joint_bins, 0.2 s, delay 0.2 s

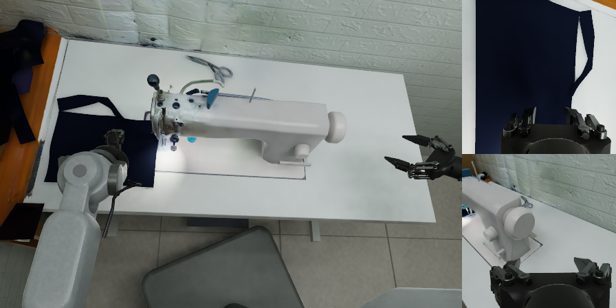R joints 83 -74 -86 115 5 -30 -78, 291 -453 198, 75 31 -59, 36 -93 -4, 89. L joints 37 -56 6 -86 -129 -4 -55, 586 166 50, 54 -21 -82, 76 -30 57, 48. Camera 211 144 865, 28 -27 -92, -39 -91 15

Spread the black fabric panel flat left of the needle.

128 128 128 128 128 128 128 255 123 122 127 144 131 133 146 157
